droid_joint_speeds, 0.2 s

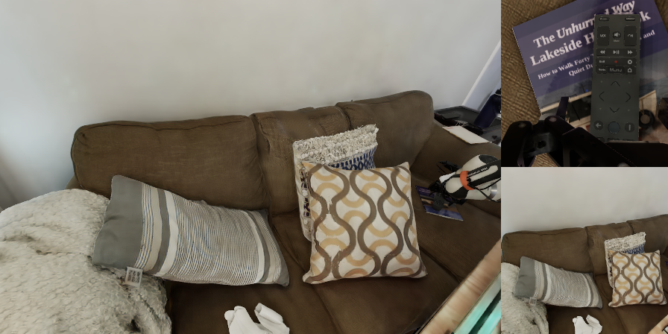R joints -74 94 15 -58 -39 171 -148, 371 -646 195, 22 -30 -93, -94 -32 -12, 87. Camera 144 674 947, 69 -45 -57, -51 -86 5

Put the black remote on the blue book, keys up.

[0.00, -0.73, -0.23, -0.95, -0.10, 0.28, 0.34, 0.00]
